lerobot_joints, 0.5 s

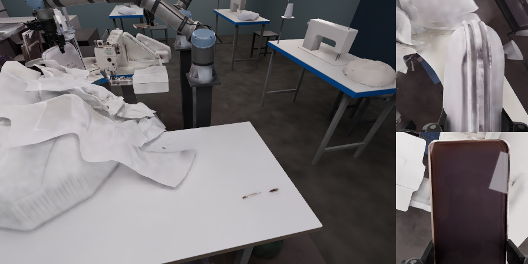R joints -65 -48 -141 -81 90 7, 240 -341 293, 0 0 -100, 30 -95 0, 81. L joints -104 -146 -40 -84 90 -72, 783 -32 234, 0 0 -100, 85 -53 0, 58. Camera 251 1348 616, -17 -77 -62, -98 21 0
{"right_j1.pos": -65.2, "right_j2.pos": -48.1, "right_j3.pos": -140.9, "right_j4.pos": -81.1, "right_j5.pos": 90.2, "right_j6.pos": 7.0, "right_grip.pos": 93, "left_j1.pos": -104.2, "left_j2.pos": -146.3, "left_j3.pos": -39.7, "left_j4.pos": -84.2, "left_j5.pos": 90.1, "left_j6.pos": -72.5, "left_grip.pos": 66}

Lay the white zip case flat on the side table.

{"right_j1.pos": -65.2, "right_j2.pos": -48.1, "right_j3.pos": -140.9, "right_j4.pos": -81.1, "right_j5.pos": 90.2, "right_j6.pos": 7.0, "right_grip.pos": 47, "left_j1.pos": -104.1, "left_j2.pos": -144.2, "left_j3.pos": -43.3, "left_j4.pos": -82.6, "left_j5.pos": 90.1, "left_j6.pos": -72.4, "left_grip.pos": 20}
